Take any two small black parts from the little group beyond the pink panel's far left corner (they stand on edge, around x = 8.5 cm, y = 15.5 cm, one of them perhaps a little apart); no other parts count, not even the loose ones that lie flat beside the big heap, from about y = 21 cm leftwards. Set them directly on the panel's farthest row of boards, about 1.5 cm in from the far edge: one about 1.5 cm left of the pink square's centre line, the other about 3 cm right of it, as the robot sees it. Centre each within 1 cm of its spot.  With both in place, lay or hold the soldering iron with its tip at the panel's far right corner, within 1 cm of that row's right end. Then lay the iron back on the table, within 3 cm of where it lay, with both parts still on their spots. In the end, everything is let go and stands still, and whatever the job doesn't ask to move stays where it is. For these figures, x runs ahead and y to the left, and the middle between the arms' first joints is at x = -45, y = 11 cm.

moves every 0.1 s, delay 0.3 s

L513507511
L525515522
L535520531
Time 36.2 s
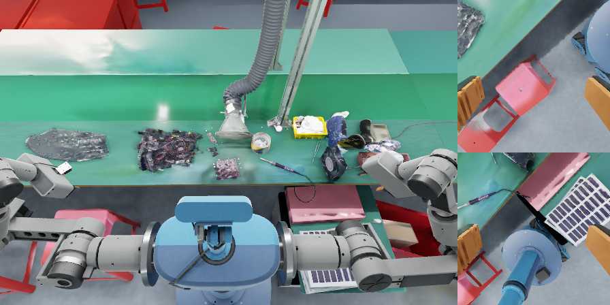C559 R612698339496596527572521434068 L370698338503596529574517435068

L541524536
L543525536
L544525536500500499500
L544525535502501496500
L546526533503501495500
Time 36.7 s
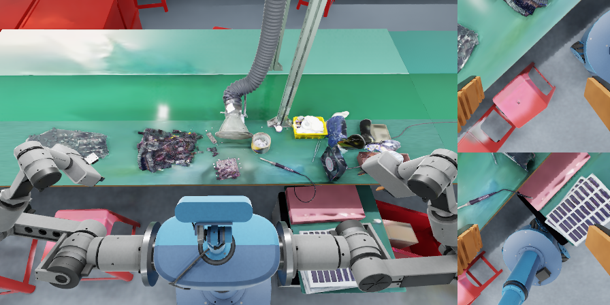C559 R612697339496596527572522434068 L386707353503596529574517435068

L547526532503500493477
L548525532504501492477
L547526531504501492493
L548526529504501492500
L550526528505502491500
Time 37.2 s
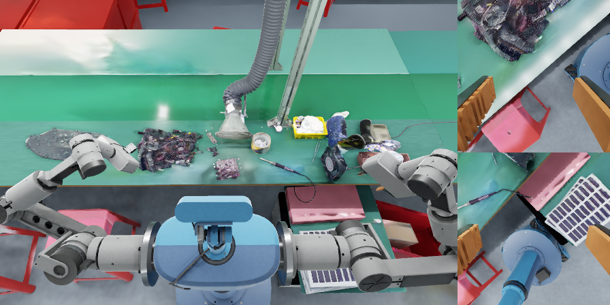C559 R612698339496596527572521434068 L411721372512593534575514435050

L550527526505502490500
L550526526505501491500
L550527525505501491500
L550527525505501491500
L548531525504501492500
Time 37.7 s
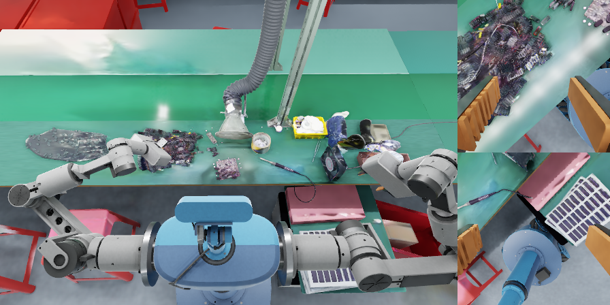C559 R612698339496596527572521434068 L438734387528587542575508434046

L546532525504501493500
L546535522503501493500
L537532519502501495500
L530531514501501496500
L514517509
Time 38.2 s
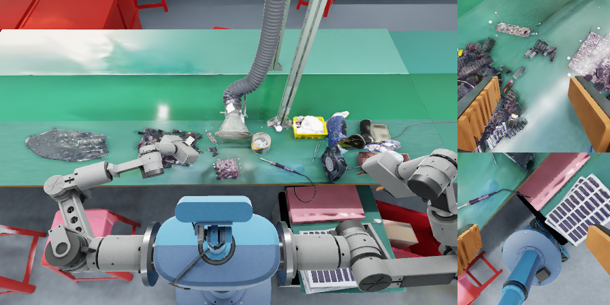C559 R612698339496596527572521434068 L465750402541577548574503433046

L503505502
hold
L498501500
L498501500
L498501501
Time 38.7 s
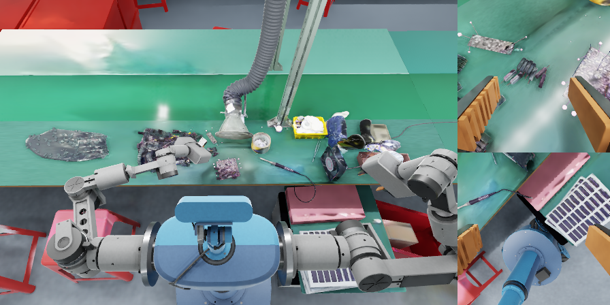C559 R612698339496596527572521434068 L475759407545574549573500432046

hold
L503513502500500500486
L507525504500500500486
L509528504500500500495
L509528503
L505520501
L501512500
L500506500
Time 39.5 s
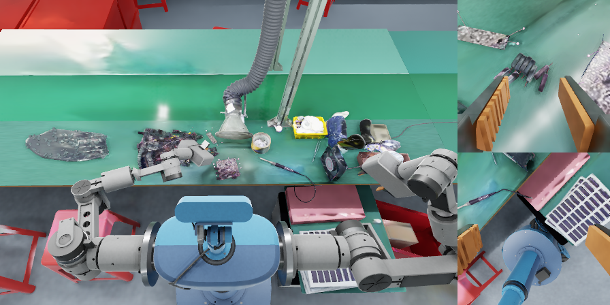C559 R612698339496596527572521434068 L478769409545574550574500433033

hold
hold
hold
L500505500500500500489
L501509499500500500489
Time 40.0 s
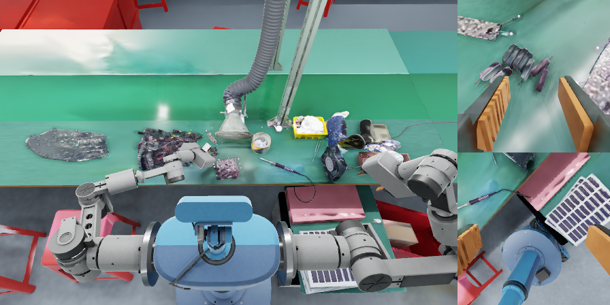C559 R612698339496596527572521434068 L478773409545574550574500432032

L501510499
L500510500
L500507500
L501504500
L503502502
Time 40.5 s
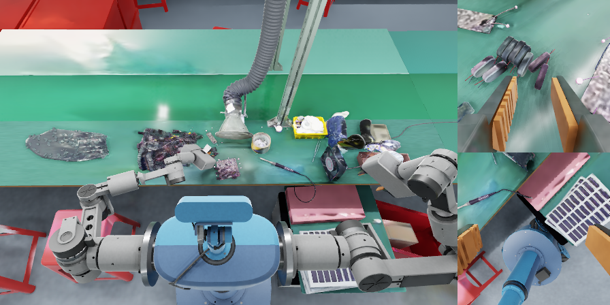C559 R612698339496596527572521434068 L479777409545574550574500432022

L505500503
L505499502
L504499501
L503498500500509500495
L502498499500519500495
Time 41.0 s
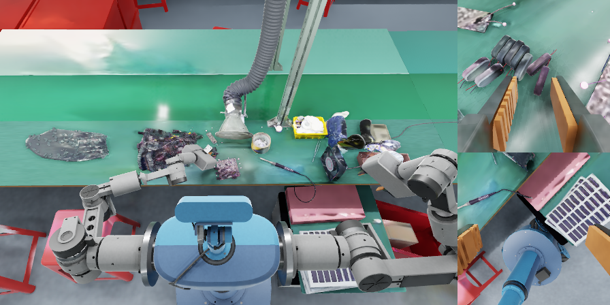C559 R612698339496596527572521434068 L480778410545574550574501432022

L501500499499520500492
L501501498499519500493
L501501498498510499486
L500501500499501499488
L500501500
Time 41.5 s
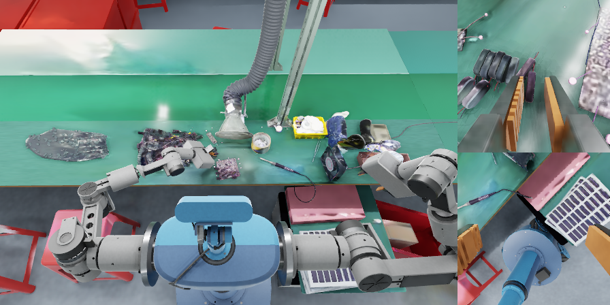C559 R612698339496596527572521434068 L482778409556574536552502415013

hold
hold
hold
L501490500
L503481499
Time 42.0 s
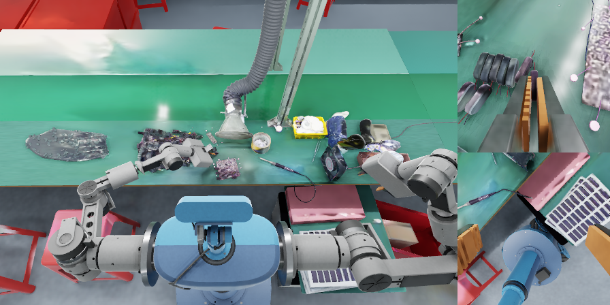C559 R612698339496596527572521434068 L482778410558574533548501412004

L519485493
L535492487500499500497
L541497485
L541500484
L528507488
L516514493
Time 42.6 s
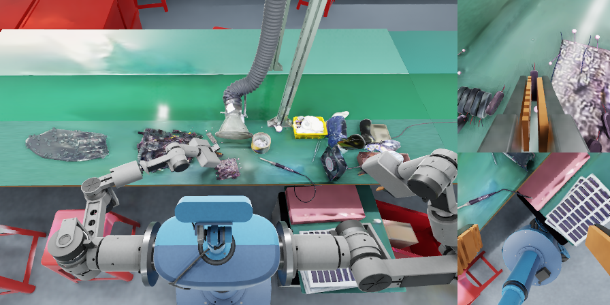C559 R612698339496596527572521434068 L492772406558574533549500413004

L507509497
L502502499
hold
hold
hold
